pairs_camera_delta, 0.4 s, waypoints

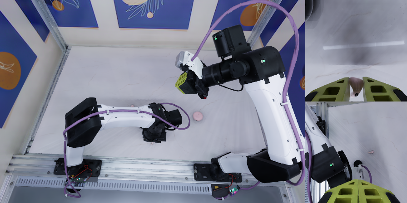R 82 -50 563, -76 20 62, 20 -84 51, 0. L 4 179 825, -4 52 85, 99 11 -2, 15. Camera 836, -1 -50 -86

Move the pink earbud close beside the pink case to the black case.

R: position x=+2 y=-2 z=-11 rotation rx=-1.6 ry=+0.6 rz=-0.4 | L: position x=+30 y=-33 z=+13 rotation rx=+0.1 ry=+21.6 rz=+32.6 grip=-5
